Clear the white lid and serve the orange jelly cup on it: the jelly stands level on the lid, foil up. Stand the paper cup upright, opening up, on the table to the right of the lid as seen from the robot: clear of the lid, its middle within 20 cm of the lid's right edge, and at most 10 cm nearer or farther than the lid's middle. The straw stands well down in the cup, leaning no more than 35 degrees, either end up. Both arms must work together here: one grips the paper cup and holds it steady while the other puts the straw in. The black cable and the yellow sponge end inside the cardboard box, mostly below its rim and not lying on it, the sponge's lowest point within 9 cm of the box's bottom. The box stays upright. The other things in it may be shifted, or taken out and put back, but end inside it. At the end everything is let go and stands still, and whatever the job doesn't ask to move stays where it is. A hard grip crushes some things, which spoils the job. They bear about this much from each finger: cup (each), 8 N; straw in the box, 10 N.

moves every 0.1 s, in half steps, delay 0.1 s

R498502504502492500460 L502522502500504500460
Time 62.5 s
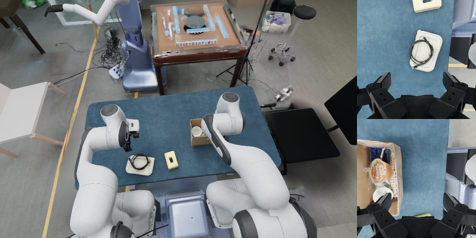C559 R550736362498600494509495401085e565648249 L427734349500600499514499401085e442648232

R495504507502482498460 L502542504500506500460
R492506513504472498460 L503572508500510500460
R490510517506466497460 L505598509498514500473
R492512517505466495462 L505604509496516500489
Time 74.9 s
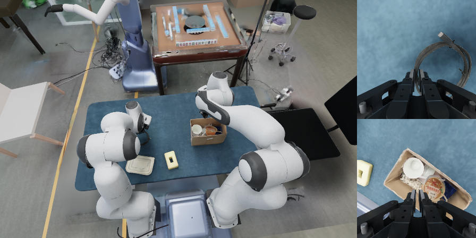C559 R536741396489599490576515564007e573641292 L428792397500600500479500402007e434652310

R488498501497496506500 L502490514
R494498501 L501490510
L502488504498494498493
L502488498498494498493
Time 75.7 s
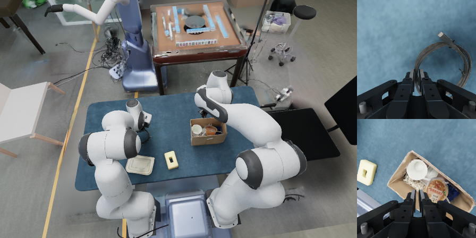C559 R534740397487599489574517565007e571641293 L429793400500600500479500402007e434653312

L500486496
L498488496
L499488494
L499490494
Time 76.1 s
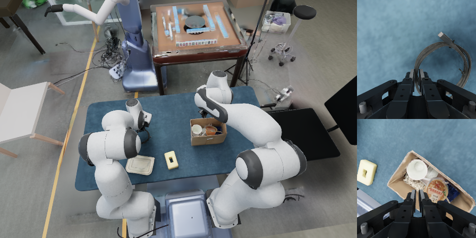C559 R534740397487599489574517565007e571641293 L429792400501600499481499402007e434653312

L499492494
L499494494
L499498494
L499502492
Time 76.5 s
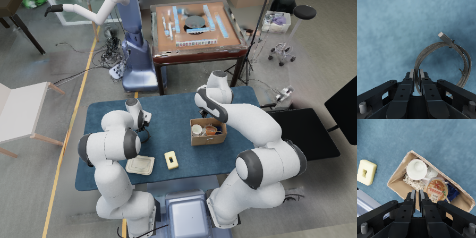C559 R534740397487599489574517565007e571641293 L429790400501600499481500402007e434653311

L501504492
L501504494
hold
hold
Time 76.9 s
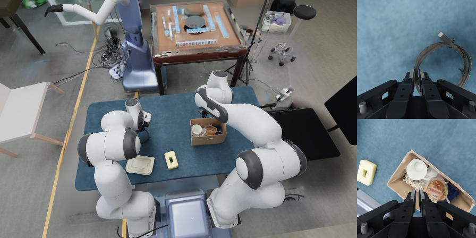C559 R534740397487599489574517565007e571641293 L429791399501600499481499402007e434652311

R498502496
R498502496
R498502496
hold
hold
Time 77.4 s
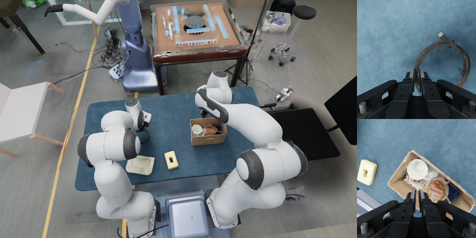C559 R534740396487598489574518565007e572641293 L429791399501600499481499402007e434652311

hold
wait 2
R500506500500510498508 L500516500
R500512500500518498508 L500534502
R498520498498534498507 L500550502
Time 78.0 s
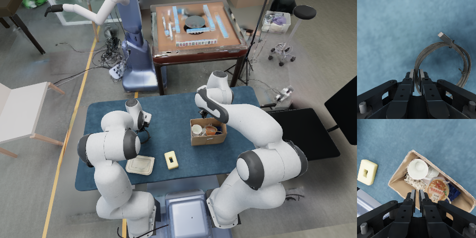C559 R534741396487598488576518563014e572641292 L429791399501600500481500402007e434653312

R496528498500544498500 L500566504
R494534499500552500500 L499574506
R494536497500556500500 L499578510
R494536497500558500500 L499562512
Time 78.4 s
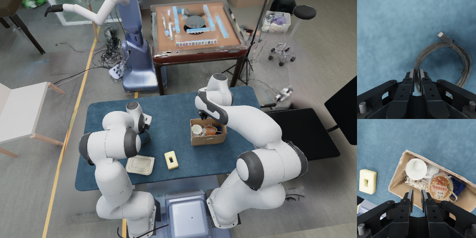C559 R534745395486598490588517544014e572641292 L429798398500600500481500402007e434654314

R494536497500558500500 L498544514
R492534497500558500500 L499532512
R492534497500558500500 L499530512
R492534497500560500500 L499530512498500500528
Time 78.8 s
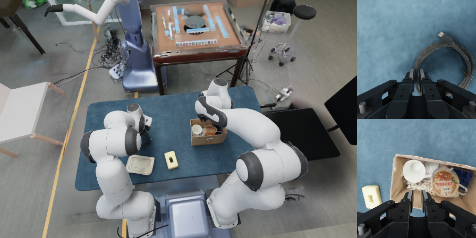C559 R534750394485599493597516516014e571641291 L429800398500600500481501402008e434656317

R494534497500560502500 L499526512498500500527
R494534497500560502500 L499520510498500500527
R496534498500558500500 L501508508500502500515
R496534498500558500500 L501466506
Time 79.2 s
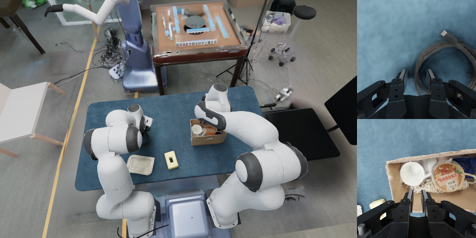C559 R534755393483599496598516487014e571641291 L428805399501600499481499402035e434659320

R500500500500500500500 L500500500500500500500
R500500500500500500500
R502494504 L500502496
R502496504 L501510494
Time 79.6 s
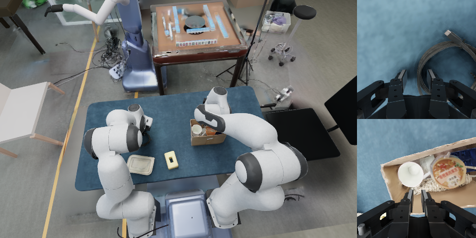C559 R533757392483599497597516481014e571641290 L428805400501600499481499402035e434659321

R500496504 L499510494
R500496504 L499510494
R500496504 L499510494
R500496504 L501510494
R498500504500506500500 L501496494
R498504502500510500500 L501484494
R498512500498518500500 L501458494
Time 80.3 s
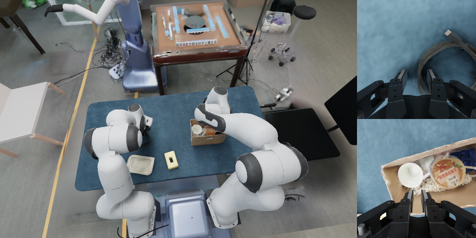C559 R534756392483599498596516477014e571641290 L428805400501600499481499402035e434659320

R496518500500524500500 L501430494
R496526500500530500500 L491402487498498498540
R496532500500532498500 L485378476498498496540
R498536502502532498500 L478366467499498494540
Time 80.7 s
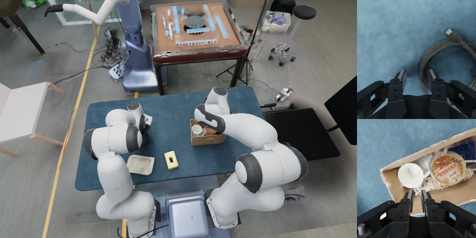C559 R533757391483599498592516465014e570641290 L428800401501600499482499402050e433657318

R498536502502532498500 L462380447499496488535
R500538504502530498500 L448400429500496482522
R500538504500530498500 L436422414501496478509
R501534506502524496500 L447444417500496482500
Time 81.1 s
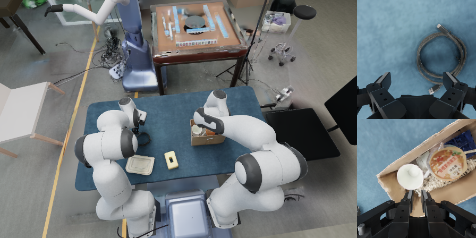C559 R532760391482598501586516451014e570641290 L420788398509600499486500401085e430652310

R501538508502522496500 L449448416500496482500
R501542508502524496500 L455448418500496480500
R501546506500526496500 L451442416501496478500
R501544506500520496500 L460444425500498482500
